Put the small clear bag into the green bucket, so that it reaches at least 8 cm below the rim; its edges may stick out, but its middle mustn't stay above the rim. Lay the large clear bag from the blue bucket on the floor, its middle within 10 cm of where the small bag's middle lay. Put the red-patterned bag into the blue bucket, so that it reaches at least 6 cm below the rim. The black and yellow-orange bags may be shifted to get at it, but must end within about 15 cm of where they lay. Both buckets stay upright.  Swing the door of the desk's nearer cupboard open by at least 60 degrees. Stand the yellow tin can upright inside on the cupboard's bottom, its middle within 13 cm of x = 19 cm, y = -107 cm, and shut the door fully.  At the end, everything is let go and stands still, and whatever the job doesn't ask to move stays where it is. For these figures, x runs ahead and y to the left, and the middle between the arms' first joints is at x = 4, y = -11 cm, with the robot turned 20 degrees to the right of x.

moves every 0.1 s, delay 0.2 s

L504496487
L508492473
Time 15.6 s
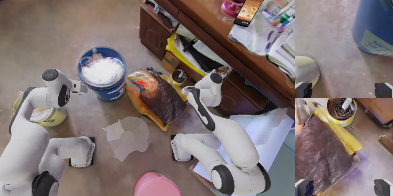C572 R611729330500600501600500502078e612644214 L408729323498600502600501503078e413646204

L514487466500502500500
L517486469501504500500
L517487474500505500500
L525482480500510500500
L534476485500516500500
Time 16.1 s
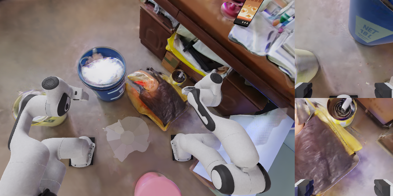C572 R611729330500600501600500502078e612644214 L413724310498600502600502499078e411653191

L541472490499519500500
L539472490499519500500
L521484494500510500500
L506496498
L497503500
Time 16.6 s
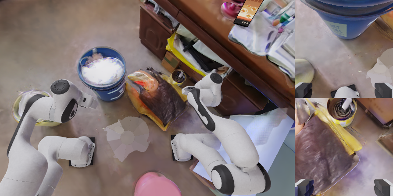C572 R611729330500600501600500502078e612644214 L431711303499600503595502469078e404659185

hold
hold
hold
hold
hold
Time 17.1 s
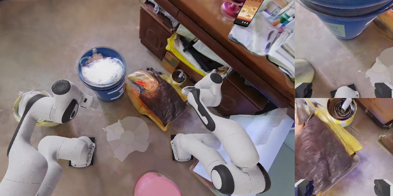C572 R611729330500600501600500502078e612644214 L430711303499600503595502470078e402658186

L502502500499502500500e498498502
L510506502499507500500e492495507
L521512503500513499500e484491513
L532519503500518499500e477487521
L539524500500523500500e473485527
L545528496499528500500e473482535
L551532490499531500500e475481541
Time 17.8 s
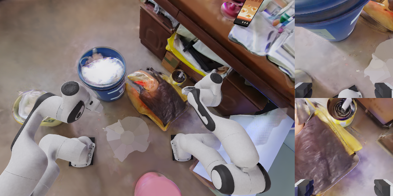C572 R611729330500600501600500502078e612644214 L442718303500600502583501445078e396654193

L554536482499533500500e479481545
L555537474500535500500e485482547
L554538465500536499500e492483548
L549539458500536499500e500484547
L543540453500535500500e507486545
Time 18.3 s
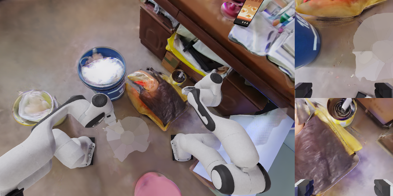C572 R611729330500600501600500502078e612644214 L470736291500600501533501406078e388645214

L536538450500534500500e514487541
L529534449500532500500e518490535
L520530451499528500500e519492528
L513526457499525500500e519494522
L509521465500520500500e518496516
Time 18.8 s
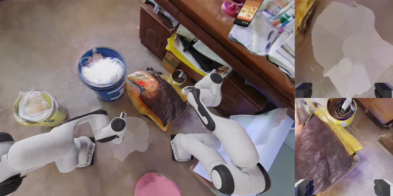C572 R611729330500600501600500502078e612644214 L487755264500600500471500404078e393640232

L505516474500514500500e514497510
L502509485500508500500e508498506
L501504496500503500500e503499503
hold
hold
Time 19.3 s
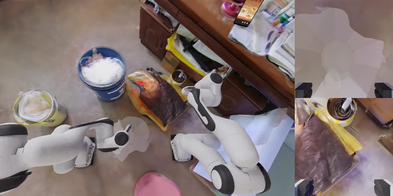C572 R611729330500600501600500502078e612644214 L490761252500600500450500413078e399638238

hold
hold
hold
hold
hold
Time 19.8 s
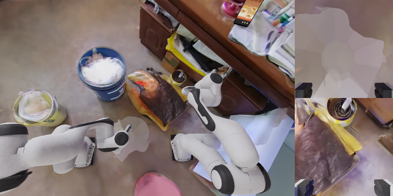C572 R611729330500600501600500502078e612644214 L490762253500600500450500413078e399638238

hold
L501503501
L502506501
L506519502500500499495
L510530504500500499495
L511536505500500500491
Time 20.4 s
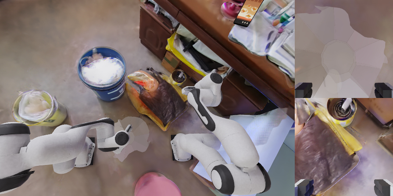C572 R611729330500600501600500502078e612644214 L491764253500600500450500413072e406638239

L511534505500500500491
L511531504500500500491
L509533504500500500493
L506534503500500500491
L503533502
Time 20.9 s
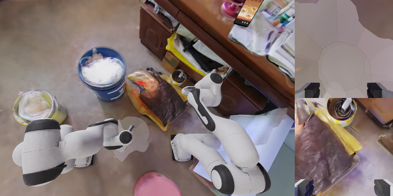C572 R611729330500600501600500502078e612644214 L496783255500600500451500413049e430640243

L500526501
L501520501
L502508501499500499495
L501502501499500499495
L500498501500501500491
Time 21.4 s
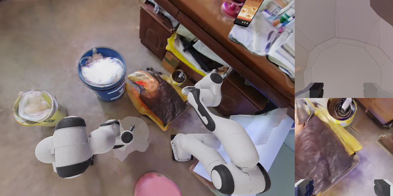C572 R611729330500600501600500502078e612644214 L496795255500600500451500413045e447646246

L499499500500501500491
L499499499500500500491
L499499500500499500491
L500499500500500500491
L500499499500500500491
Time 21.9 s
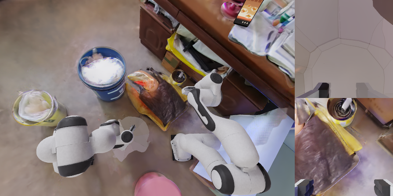C572 R611729330500600501600500502078e612644214 L496795255500600500450500413024e448646246

L500500500500500500495
L500500500500500500495
L500483500500500500495
L500466500500500500506
L499447500
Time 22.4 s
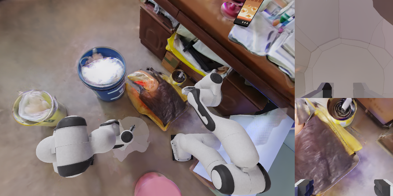C572 R611729330500600501600500502078e612644214 L497794255500600500450500413024e441644245

L497443500
L498443500
L499443500
L499467500
L500491500
